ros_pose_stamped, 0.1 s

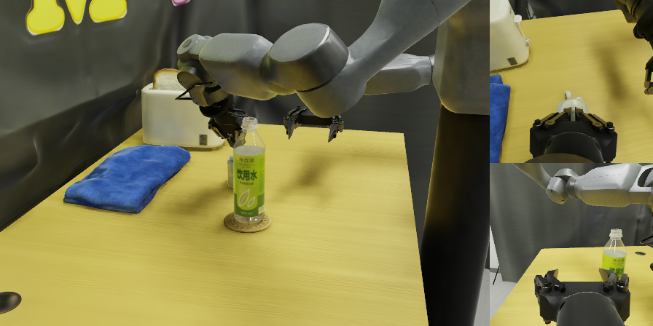R 307 0 157, 2 98 -21, 100 -2 0, 83. L 473 -81 89, -12 -58 -80, -98 22 -1, 9. Camera 194 1084 513, 21 -91 -36, -97 -23 0
right_pose: {position: {x: 0.3067, y: 0.0004, z: 0.1570}, orientation: {x: -0.557, y: -0.544, z: -0.448, w: 0.439}}
right_gripper: {position: 0.0830}
left_pose: {position: {x: 0.4733, y: -0.0813, z: 0.0886}, orientation: {x: 0.593, y: -0.742, z: 0.199, w: 0.242}}
left_gripper: {position: 0.0091}

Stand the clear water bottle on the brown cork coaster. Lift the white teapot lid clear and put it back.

right_pose: {position: {x: 0.3065, y: 0.0003, z: 0.1568}, orientation: {x: -0.557, y: -0.544, z: -0.448, w: 0.439}}
right_gripper: {position: 0.0840}
left_pose: {position: {x: 0.4735, y: -0.0816, z: 0.0887}, orientation: {x: 0.594, y: -0.741, z: 0.195, w: 0.242}}
left_gripper: {position: 0.0273}
